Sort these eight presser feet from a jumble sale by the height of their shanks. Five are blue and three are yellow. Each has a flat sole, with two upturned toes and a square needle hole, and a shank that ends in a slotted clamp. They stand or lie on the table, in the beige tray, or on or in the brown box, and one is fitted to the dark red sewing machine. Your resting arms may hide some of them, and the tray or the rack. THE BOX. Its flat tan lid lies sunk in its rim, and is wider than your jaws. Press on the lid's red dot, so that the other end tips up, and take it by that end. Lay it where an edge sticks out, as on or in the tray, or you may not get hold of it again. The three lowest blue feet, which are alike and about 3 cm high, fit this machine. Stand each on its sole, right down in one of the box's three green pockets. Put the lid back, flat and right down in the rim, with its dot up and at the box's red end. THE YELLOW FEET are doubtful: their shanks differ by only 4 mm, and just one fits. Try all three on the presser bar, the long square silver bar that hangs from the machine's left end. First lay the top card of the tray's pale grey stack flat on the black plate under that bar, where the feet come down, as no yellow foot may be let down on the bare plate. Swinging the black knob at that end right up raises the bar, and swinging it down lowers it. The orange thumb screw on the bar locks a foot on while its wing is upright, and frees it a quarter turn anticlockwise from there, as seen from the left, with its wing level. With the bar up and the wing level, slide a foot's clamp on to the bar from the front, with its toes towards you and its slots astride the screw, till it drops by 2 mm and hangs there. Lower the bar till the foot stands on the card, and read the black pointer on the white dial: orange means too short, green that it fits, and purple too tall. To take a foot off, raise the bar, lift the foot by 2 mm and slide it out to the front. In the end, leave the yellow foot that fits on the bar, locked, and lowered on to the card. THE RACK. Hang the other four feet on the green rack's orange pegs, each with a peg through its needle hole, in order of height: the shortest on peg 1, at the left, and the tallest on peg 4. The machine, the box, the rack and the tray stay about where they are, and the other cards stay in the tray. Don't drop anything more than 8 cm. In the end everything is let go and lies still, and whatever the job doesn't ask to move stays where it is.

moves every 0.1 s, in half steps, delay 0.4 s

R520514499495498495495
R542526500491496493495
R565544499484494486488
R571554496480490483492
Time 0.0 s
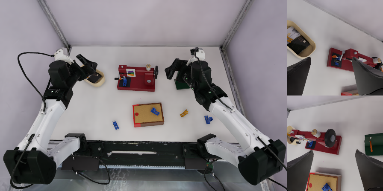C562 R539657368473532591593535515082 L432658374512531594586449506083

R564558490478484481494
R562562488478480481491
R560566488476478481491
R560564488476478481494
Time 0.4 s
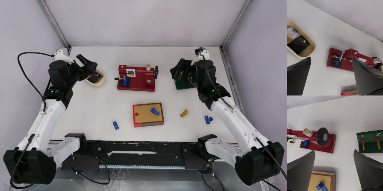C562 R548662369477539589594532511070 L432658374512531594586449506083

R558562488476478481491
R560556488478478481491
R560546490480478481494
R563538494484478482491
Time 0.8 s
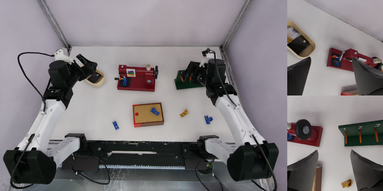C562 R560671368477551583596526511061 L432658374512531594586449506083

R565532499484478482492
R564528501486478482494
R566530501486478482491
R566532501484478482491
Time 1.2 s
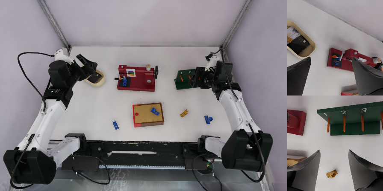C562 R572682366477564573597521512051 L432658374512531594586449506083

R567534499484478482494
R569536499484478482495
R571536497484480482500
R571534499484480484500
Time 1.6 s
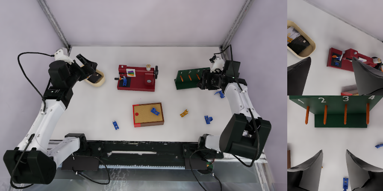C562 R583690365478573565598515516037 L432658374512531594586449506083

R572534502482480483500
R577536500482482481500
R577538498480482481500
R577538494480484481500
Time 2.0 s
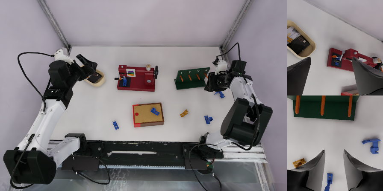C562 R594697365480581555597510521033 L432658374512531594586449506083

R572534494482484481500
R563528494484486484500
R553520495486488486500
R543512498487490488500
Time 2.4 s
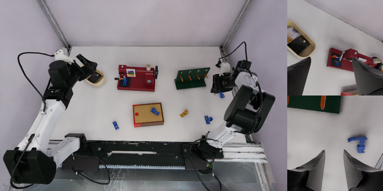C562 R605705365483587546596506526033 L432658374512531594586449506083

R537508497489492490500
R529506496491494491500
R527506496493494493500
R525506495493496495500
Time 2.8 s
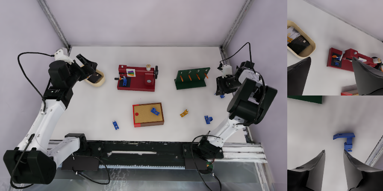C562 R614710365486591539595502530033 L432658374512531594586449506083

R525504497493496495500
R524504499493496495500
R522502499493496495500
R516500498494496497500
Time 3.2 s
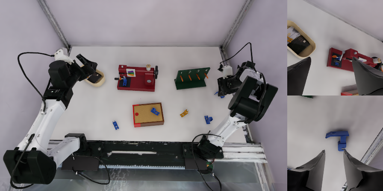C562 R617712364488593536595500532033 L432658374512531594586449506083

R513496496
R508494497
R506492497
R506492499
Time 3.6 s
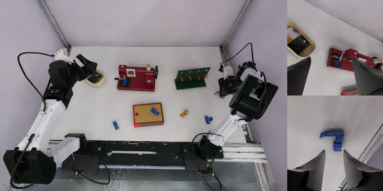C562 R619714364490593534594498533033 L432658374512531594586449506083

R506492499
R506494499
hold
R499502496
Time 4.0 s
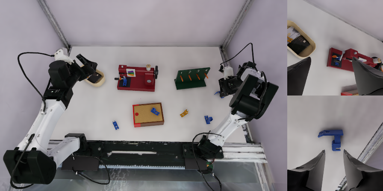C562 R620714364489594533594499534033 L432658374512531594586449506083

hold
hold
hold
hold
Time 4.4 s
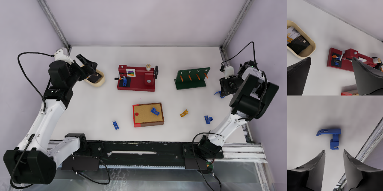C562 R620713364489594532594499534033 L432658374512531594586449506083

R499512504502500500504
R499520506
R497526508
R497530508
R495530507
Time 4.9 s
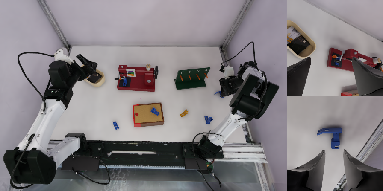C562 R620713364489594532594499534033 L432658374512531594586449506083

R496528503
R494530499
R492532499
R492530497
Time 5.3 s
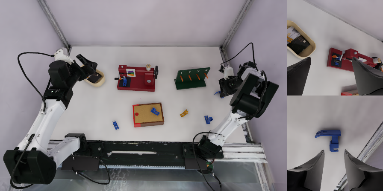C562 R621715365490594532594499534036 L432658374512531594586449506083

R492526497
R492520499
R492516499
R492514497
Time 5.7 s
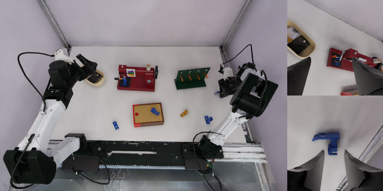C562 R621718365490594532594498535036 L432658374512531594586449506083

R490514497
R491514495
R490512497
R494506499
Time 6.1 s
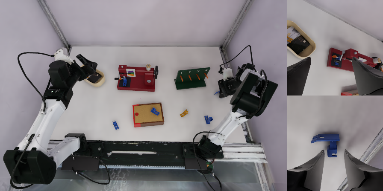C562 R621718365490594533594498535036 L432658374512531594586449506083

R496502503
R496500503
R496500501
hold
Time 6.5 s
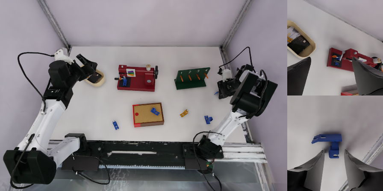C562 R621720364490594532594498534036 L432658374512531594586449506083

hold
hold
R498500498500500500464
R498500498500500500464
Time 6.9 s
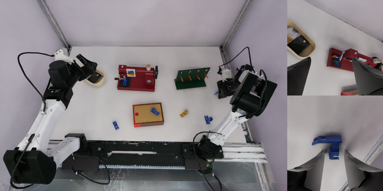C562 R620720365490594533594498534036 L432658374512531594586449506083

R500480500500500500477
R500460500500500500482
R500444500500500500482
R500428500502500500482
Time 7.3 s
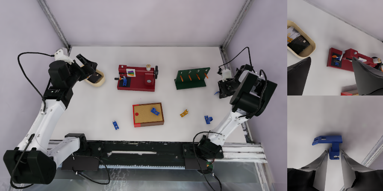C562 R620720365490594533594498534019 L432658374512531594586449506083

R503432504
R505440509506500497490
R505452509506500497490
R505460509506500497490
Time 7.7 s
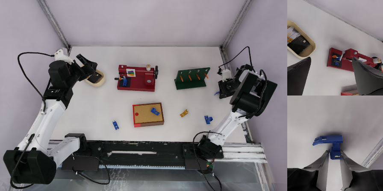C562 R620719363488595530594501534019 L432658374512531594586449506083

R507462509506500497490
R507462511507500495490
R507464511507500495490
R505474509506500497490
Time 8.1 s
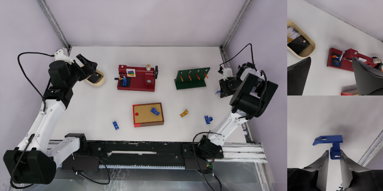C562 R619716363488595530594501534019 L432658374512531594586449506083

R503488504
hold
R498506498
R500506498
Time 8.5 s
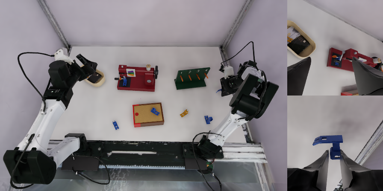C562 R620711365490594533594498534019 L432658374512531594586449506083

R500506500
R500506500
R500506500
R500504500
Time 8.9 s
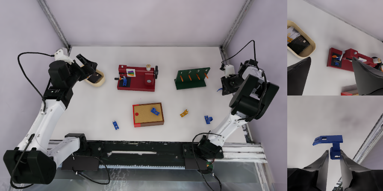C562 R620711365490594533594498534019 L432658374512531594586449506083

R500504500
R500504500
R500504500
R480496499494504499490
R462486501488508498490
R437474500482514498490
R422460497476518495490
R430454495477520493490
R431448489477524491490
R433446485475528489490
R438448482475528489490
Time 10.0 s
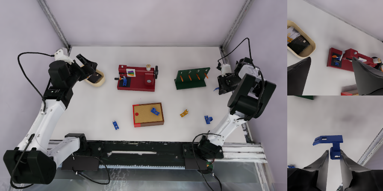C562 R612710366489596528595501532019 L432658374512531594586449506083

R438448483477526489490
R446456481477526489490
R455464478477524489490
R463472479479520489490
